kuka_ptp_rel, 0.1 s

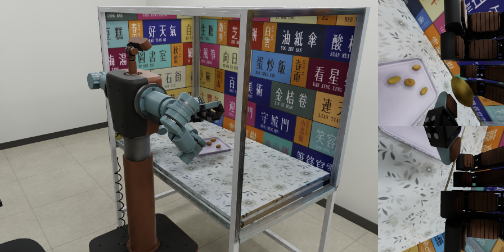R joints 133 -111 7 74 -51 -92 -118, 448 -83 227, 10 -20 -97, -88 44 -18, 4, tips -66 -82 97, -68 -96 101, -43 -100 95, -14 -81 62, 5 -92 52. L joints -87 -108 -70 83 -132 -31 -8, 486 35 207, 54 -2 -84, 82 -22 53, 21, tips -71 82 100, -71 111 106, -48 123 106, -12 83 62, 8 92 53. Camera -723 -1440 851, 56 76 -34, 81 -59 0

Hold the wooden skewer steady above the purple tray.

R: GRIP(1.4)
L: GRIP(42.2)
L: SET_thumb({thumb_x -0.4, thumb_y -1.8, thumb_z 1.6})
L: SET_index({index_x -2.2, index_y 5.4, index_z 2.0})
L: SET_middle({middle_x -2.2, middle_y 5.9, middle_z 1.6})
